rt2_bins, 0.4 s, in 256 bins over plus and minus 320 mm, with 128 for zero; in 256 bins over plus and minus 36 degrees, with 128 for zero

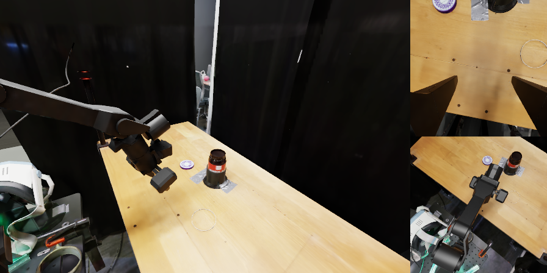R 356 99 107, 34 9 -94, 24 -97 -1, 81. Camera 248 -321 485, 49 74 -46, 85 -53 4

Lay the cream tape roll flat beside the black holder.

0 76 106 125 118 166 103 16
